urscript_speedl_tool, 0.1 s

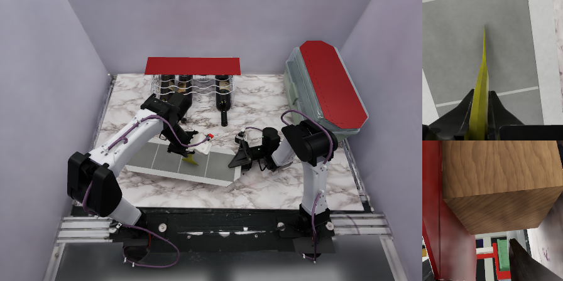R 81 800 332, -98 6 -19, 7 100 -5, 38. L -83 704 340, 47 86 -18, -35 0 -94, 7. Camera 852, 0 87 49, 100 0 0

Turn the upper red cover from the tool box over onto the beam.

speedl(in_tool([-0.025, -0.009, -0.048, -0.17, 0.61, 0.03]), a=5) # right
rq_move(143) # right
speedl(in_tool([-0.005, 0.004, 0.009, -0.03, -0.02, -0.02]), a=5) # left
rq_move(255) # left
